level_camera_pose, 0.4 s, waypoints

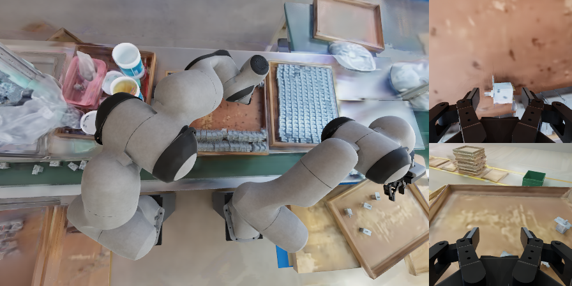R 959 849 -16, 40 51 -76, -88 0 -47, 58. L 182 836 463, -5 98 21, -98 -9 17, 60. Camera 960, 10 96 24, 99 -10 0
R740712246540551424412500453058 L546709366495598521402491517060

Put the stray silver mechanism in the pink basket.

L546710366495597522402491515056
